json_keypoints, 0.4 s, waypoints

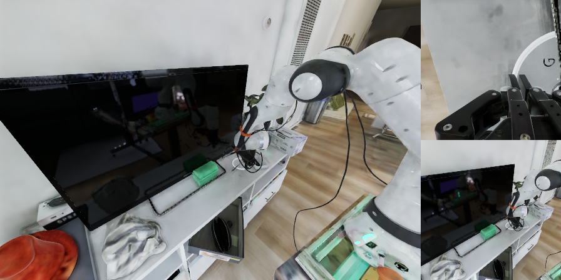R 561 16 21, 1 0 -100, 100 8 1, 7. Camera 49 577 684, 74 -40 -54, -47 -88 2
{"arm": {"points": [559.7, 16.3, 141.0, 546.9, 14.7, 20.9, 574.3, 16.9, 21.1]}}

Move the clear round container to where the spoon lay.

{"arm": {"points": [558.0, 15.7, 140.9, 534.3, 13.8, 20.9, 581.8, 17.5, 20.9]}}
